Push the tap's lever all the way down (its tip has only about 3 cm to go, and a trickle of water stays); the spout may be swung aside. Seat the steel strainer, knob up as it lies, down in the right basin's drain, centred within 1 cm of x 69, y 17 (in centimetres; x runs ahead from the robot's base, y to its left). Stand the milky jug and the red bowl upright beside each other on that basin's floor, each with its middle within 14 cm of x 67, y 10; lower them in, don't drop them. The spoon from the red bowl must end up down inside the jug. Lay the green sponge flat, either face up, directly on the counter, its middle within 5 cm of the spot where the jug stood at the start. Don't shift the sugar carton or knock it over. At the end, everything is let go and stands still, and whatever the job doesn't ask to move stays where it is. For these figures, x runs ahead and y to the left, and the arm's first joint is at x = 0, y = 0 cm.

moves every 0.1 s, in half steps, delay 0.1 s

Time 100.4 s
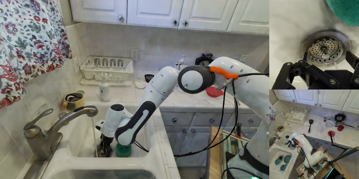C531 R461693373475596488540499408088e563555371

hold
hold
hold
hold
hold
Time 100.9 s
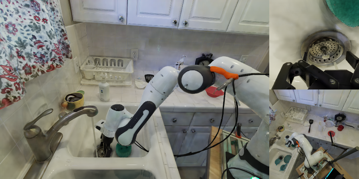C531 R462693372474596489540500408088e563555371

hold
hold
hold
hold
hold
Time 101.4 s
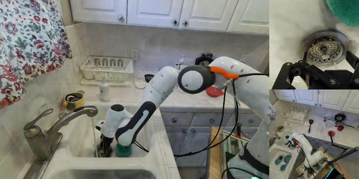C531 R462693372475596489540500408088e563555371

R503480503500500500482
R509460505500500500482
R529422519501502498486
R553390525499504497500
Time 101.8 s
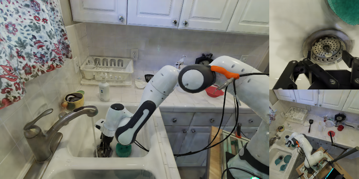C531 R461691374474596490540501408072e564552371

R586372543498512495500
R614366562496518494500
R634366571496524494500
R645372570493526495500
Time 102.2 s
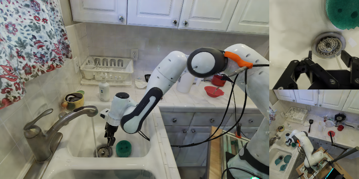C531 R469675382475596493533502406070e570537374

R646376567493528495500
R644378562493528495500
R640380560495528496500
R636382559495528496500
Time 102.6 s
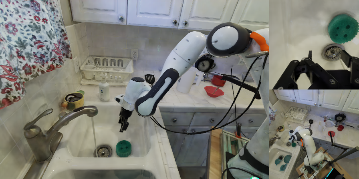C531 R489658397476597496519501402070e585518377

R638386560495528496500
R639390562493526495500
R642394565494524494500
R642396567496520494500
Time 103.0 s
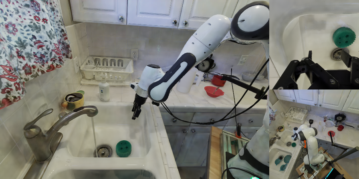C531 R508643410476597500502500400070e600503374

R639398568496518494500
R637398568496516494500
R635400569495514496500
R634402571497514497500
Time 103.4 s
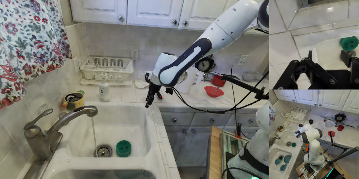C531 R529629424478598502487499401070e613493367

R632404570497514497500
R630406570497514497500
R626408570497516497500
R624408574496516499500
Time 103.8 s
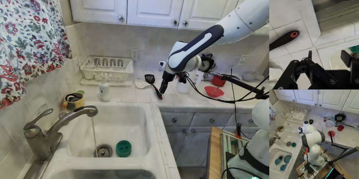C531 R551617437481598505474500403070e621487357

R621408577496514499500
R618408580496514501500
R614408585495512502500
R613410587495512502500
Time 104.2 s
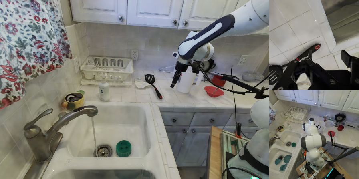C531 R573605450485599508462501408070e624484349

R613412589495512502500
R611414593493512502500
R615418596493514502500
R618422599494514500500
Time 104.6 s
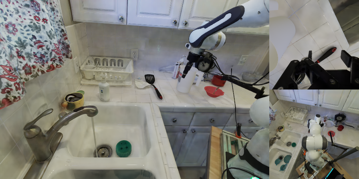C531 R593592462487599510450502413070e627484348

R613432600494514500500
R607442599494514500500
R589456591493514502500
R574466584493514502500
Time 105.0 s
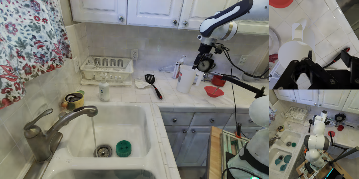C531 R613580474489599512440503420070e631484351

R550478569493510502500
R533486556493506502500
R513494541493500502500
R499500527493498502500
